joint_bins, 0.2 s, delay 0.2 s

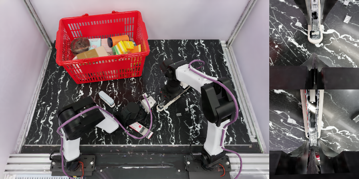R joints 25 111 80 -60 -1 78, 298 -130 49, -2 0 -100, -80 -60 2, 22. L joints -57 110 35 53 -2 -1, 253 -63 34, 54 -76 -36, -81 -58 0, 0. Camera -170 13 957, 51 1 -86, 0 -100 -1

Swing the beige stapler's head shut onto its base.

125 125 140 112 127 125 164 128 128 128 128 128 128 112
